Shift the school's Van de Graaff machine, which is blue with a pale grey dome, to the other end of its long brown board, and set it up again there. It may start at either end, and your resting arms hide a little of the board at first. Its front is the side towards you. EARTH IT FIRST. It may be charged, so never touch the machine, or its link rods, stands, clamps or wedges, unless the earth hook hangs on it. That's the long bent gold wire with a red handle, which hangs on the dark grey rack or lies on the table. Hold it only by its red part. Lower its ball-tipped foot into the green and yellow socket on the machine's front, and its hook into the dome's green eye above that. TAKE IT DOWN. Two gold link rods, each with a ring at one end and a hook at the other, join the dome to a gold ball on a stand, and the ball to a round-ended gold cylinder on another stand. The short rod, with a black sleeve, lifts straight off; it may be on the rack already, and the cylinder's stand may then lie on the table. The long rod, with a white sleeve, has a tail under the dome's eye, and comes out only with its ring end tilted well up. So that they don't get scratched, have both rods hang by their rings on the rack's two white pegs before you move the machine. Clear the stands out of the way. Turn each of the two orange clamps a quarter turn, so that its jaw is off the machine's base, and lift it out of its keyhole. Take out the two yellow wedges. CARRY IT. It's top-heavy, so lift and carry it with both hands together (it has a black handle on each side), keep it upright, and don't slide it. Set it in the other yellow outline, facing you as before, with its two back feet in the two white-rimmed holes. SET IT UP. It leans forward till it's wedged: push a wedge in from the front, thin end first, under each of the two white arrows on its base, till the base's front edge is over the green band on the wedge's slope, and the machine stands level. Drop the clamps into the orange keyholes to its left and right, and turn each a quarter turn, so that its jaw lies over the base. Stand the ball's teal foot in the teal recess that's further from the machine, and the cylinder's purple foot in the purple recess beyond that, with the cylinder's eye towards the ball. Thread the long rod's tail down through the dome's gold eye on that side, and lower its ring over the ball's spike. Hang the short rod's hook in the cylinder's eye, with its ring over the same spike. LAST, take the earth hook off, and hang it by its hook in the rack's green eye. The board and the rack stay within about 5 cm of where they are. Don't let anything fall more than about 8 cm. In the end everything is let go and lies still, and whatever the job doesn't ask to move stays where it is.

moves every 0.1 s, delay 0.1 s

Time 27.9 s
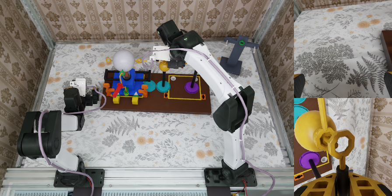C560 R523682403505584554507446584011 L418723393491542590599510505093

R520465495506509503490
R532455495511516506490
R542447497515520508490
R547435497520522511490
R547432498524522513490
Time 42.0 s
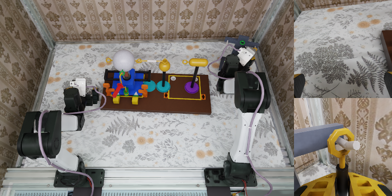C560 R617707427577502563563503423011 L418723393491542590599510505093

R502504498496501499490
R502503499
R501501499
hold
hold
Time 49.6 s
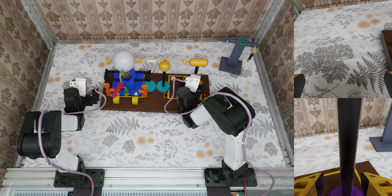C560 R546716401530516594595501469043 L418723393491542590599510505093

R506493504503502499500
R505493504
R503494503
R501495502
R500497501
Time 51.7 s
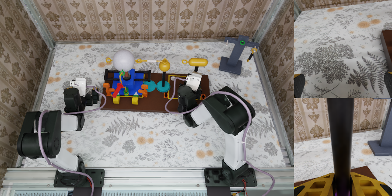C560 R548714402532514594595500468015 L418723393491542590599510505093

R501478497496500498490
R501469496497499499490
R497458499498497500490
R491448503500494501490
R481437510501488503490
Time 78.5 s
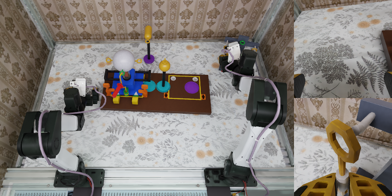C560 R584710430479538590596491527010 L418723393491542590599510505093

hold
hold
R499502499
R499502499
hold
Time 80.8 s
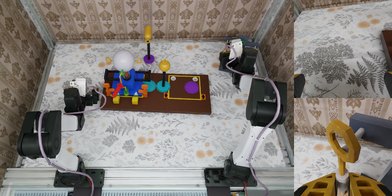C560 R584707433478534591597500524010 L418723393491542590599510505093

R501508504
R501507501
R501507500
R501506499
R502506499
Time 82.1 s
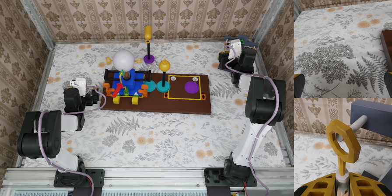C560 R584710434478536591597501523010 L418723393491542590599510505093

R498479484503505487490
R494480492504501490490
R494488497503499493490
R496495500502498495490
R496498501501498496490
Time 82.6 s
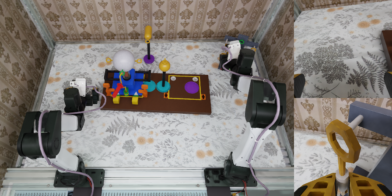C560 R585708431487538592598492517010 L418723393491542590599510505093

R496500503501497497490
R496502505501497497490
R496502505501497497490
R496499504501497497490
R496494504502497497490
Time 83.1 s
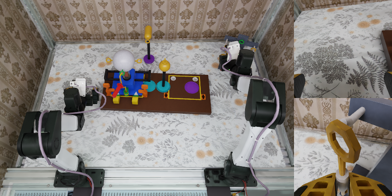C560 R585711431487539591598492518010 L418723393491542590599510505093

R496492504503498497490
R496493504503498498490
R496494503502498498490
R495494503502497498490
R496495503502498498490
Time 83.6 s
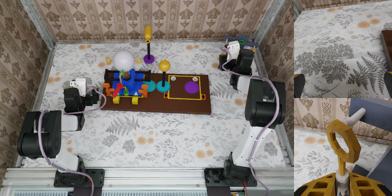C560 R585710432487539591598491518010 L418723393491542590599510505093

R497497501
R498499500
hold
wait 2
R500499503501499497490
R501499506502498493490
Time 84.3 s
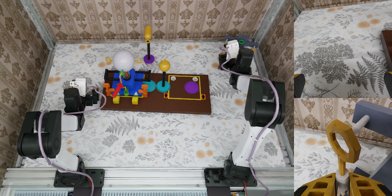C560 R584709432486538591597489519010 L418723393491542590599510505093

R501499508502498494490
R501500508501499497490
R501501507500501502490
R501501507500502506490
R501503506499503506490
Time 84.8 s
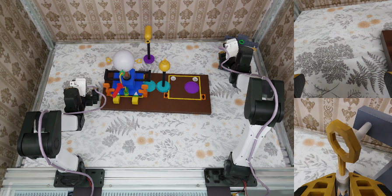C560 R585709435486537592597484521010 L418723393491542590599510505093

R501503506499503507490
R501502505500502506490
R501501503500502505490
R501501502500502503490
R501499502500501503490
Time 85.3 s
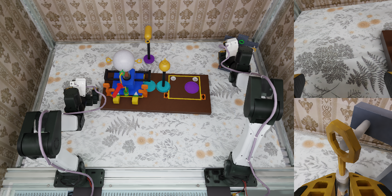C560 R585710436486538592597488519010 L418723393491542590599510505093

R501499502
R501499502
hold
hold
hold
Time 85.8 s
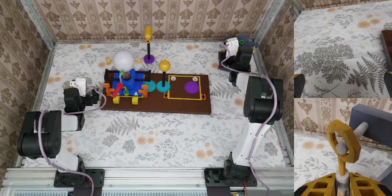C560 R585710436486537592598490519010 L418723393491542590599510505093

hold
hold
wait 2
R499502501499502505490
R498503502499503511490
R499504503498503510490
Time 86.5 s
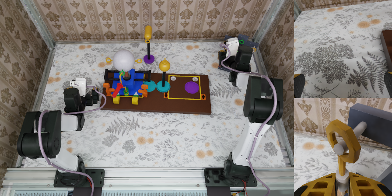C560 R585710437486537592598493517010 L418723393491542590599510505093

R499503504499502508490
R499501505500501504490
R500501505
R500501504
R500501502
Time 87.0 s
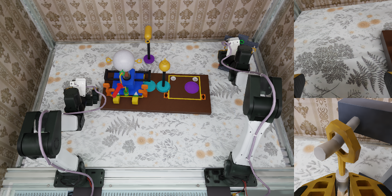C560 R585711438486538592599501515010 L418723393491542590599510505093

hold
hold
hold
R499500500500499500518 L504495484497495500460
R499500500500499500518 L508491467494491500460
R499500500500499500515 L516478455495490501470
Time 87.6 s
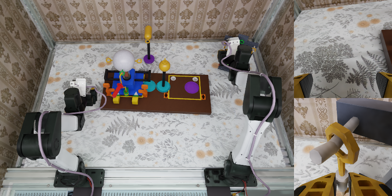C560 R585711439486537592599501514020 L419721391490542590599510506064

L518472450496488502490
R499491490502499500500 L517470451497487502495
R500482482503499499500 L514471452497486502500
R500480473503498499500 L511467455499485502500
R501476467503498499500 L511457458502485502500
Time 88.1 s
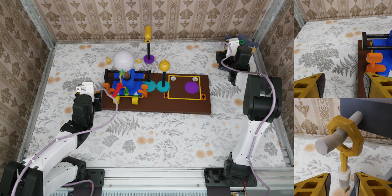C560 R584712437485538591599502516028 L434703376488536593599509509045

R505472460503499499500 L519450464507486500500
R507474453 L525448468510487497500
R500480442500498498500 L540461483510489495500
R493485434498497498500 L552471497511491493500
R486489429496496498500 L557495514508492495500
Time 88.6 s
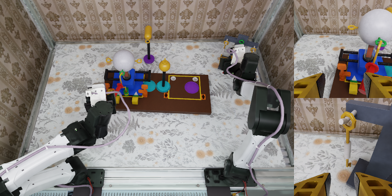C560 R585705421484537592599502516028 L454682365490525596599500511045

R484495426493496498500 L558509524508494495500
R484500424491496499500 L553514529508494495500
R483506423489496499500 L552509531510494493500
R483509422488496500500 L554509532510494494500
R483510422487496500500 L554513531509494495500
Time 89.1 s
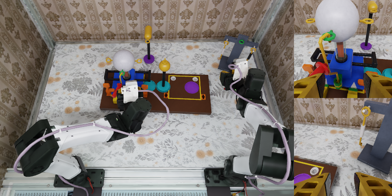C560 R579697395480538590598502521028 L479693375487522597599502513045

R484506424489496500500 L553516531508495497500
R484503427491496499500 L553518530507495499500
R487503437493497499500 L553521529506495500500
R488505446494498499500 L554523529505495501500
R493517464492499499500 L546524524504496502500
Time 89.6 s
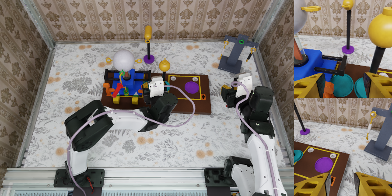C560 R573686371477536591597499525028 L502703389484517597599499516045

R497524477490499500500 L539524521503496503500
R499526487491499500500 L521516511502497504500
R499524490492499500500 L509509504501497504500
R500521492493499499500 L500503499500497503500
R500520492494500499500 L500502499500497503500
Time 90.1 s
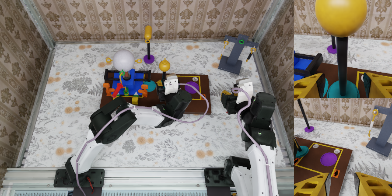C560 R572686365476537590597500526028 L515710396483514598598498517045

R500516493495500499500 L500503498500497503500
R500509495 L499504498500498503500
R501503498 L499506498499498504500
L499508499499499504500
L499507499499499503500
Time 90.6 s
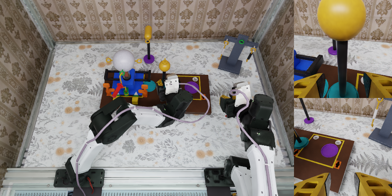C560 R572691364476543587596501526028 L515709395481513597598498519045

L499504499
hold
hold
hold
hold
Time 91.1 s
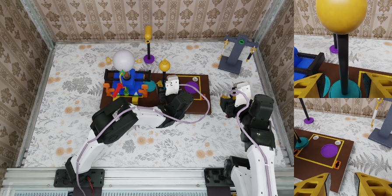C560 R572691363476543587597501526028 L514711395480513597598500520045

L500500509
L499500515500501500500
L499500520
L499501520
L498501520
L499501517500502498500
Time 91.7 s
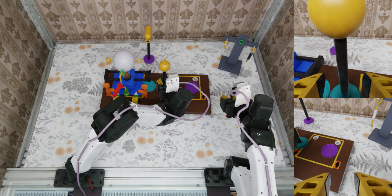C560 R572691363476543587597501526028 L514711398479513597598503521045

L500501515501502497500
L500500514501502497500
L499500515501502496500
L499500515501501496500
L500499513501502496500
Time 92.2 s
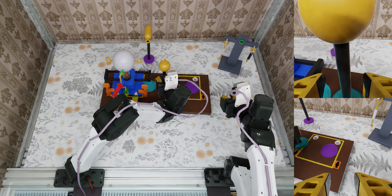C560 R572691363476543587597501526028 L513712402478513597598505521045

L502499509501502496500
L502499507501502496500
L502499506501502496500
L502499506501502496500
L502499506501502496500
L502499506501502496500
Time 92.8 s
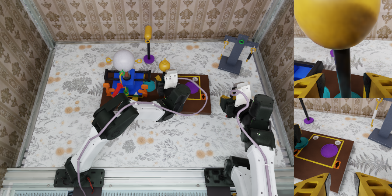C560 R572691363476543587597501526028 L513712403479514597598504521045

L501499504501501497500
L501499502
hold
hold
hold
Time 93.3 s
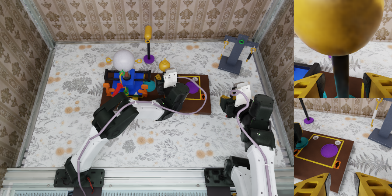C560 R572691363476543587597501526028 L513711405480513597598501520045

hold
hold
L500501500500500500460
L500500500500500500460
L500500500500500500477
L500501500500500500486
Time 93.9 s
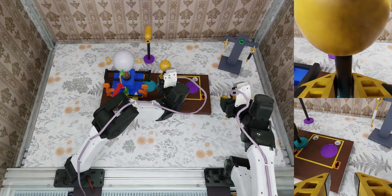C560 R572691363476543587597501526028 L513711405480513597598501520015

L500500500500500500486
L500500500500500500486
L500500500
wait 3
L499487499
L498473498
L498461498499501501490
L498449498
L497435500498504501490
L496422503499506499490
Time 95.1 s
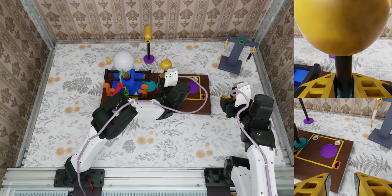C560 R572691364476543587597501526028 L513710405482517597598508517015

L489407510499509497490
L481400516498511497490
L475398520497512497490
L474399519497513497490
L476404518497517497490
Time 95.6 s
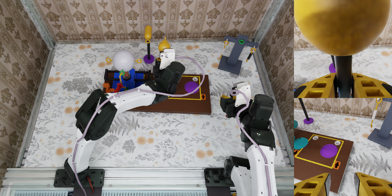C560 R572691364476543587597501526028 L510688412492524597600507506015

L477408516497521497490
L473413517499526496490
L468415519501530495490
L461421519504532494490
L459422517508534493490
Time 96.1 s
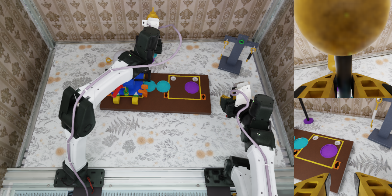C560 R572691364476543587597501526028 L497667426515533593599503483015

L457432510512536493490
L457438503515537493490
L456457500517536493490
L456473499519535494490
L458487495521531495490
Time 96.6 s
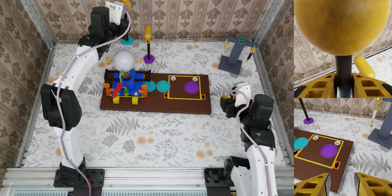C560 R572691364476543587597501526028 L468666440547533582588494452015

L461494493523528496490
L470505492523525497490
L476516492523522498490
L480530492521520499490
L480538491519518500490
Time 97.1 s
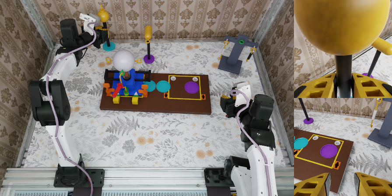C560 R572691364476543587597501526028 L449679440563522574577494436015

L481538492517516500490
L480536493516513500490
L487528495515510501490
L493522495513507501490
L501519495512506501490
